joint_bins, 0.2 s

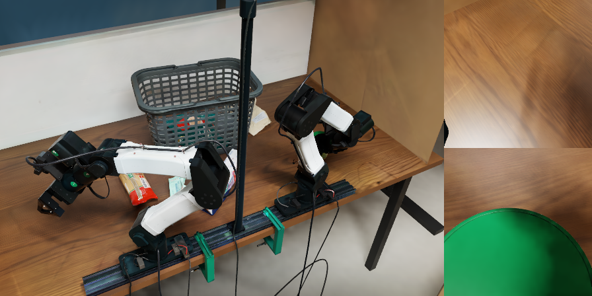R joints -79 64 24 -31 -44 -59, 154 -418 96, 73 -11 -67, -17 -98 -3, 67. L joints 52 45 41 -37 1 0, 166 460 217, 48 58 -65, 77 -64 0, 109. Camera -694 388 949, 71 -35 -61, -44 -90 0

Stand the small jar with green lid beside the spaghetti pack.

172 90 130 107 137 154 61 128 128 128 128 128 128 254
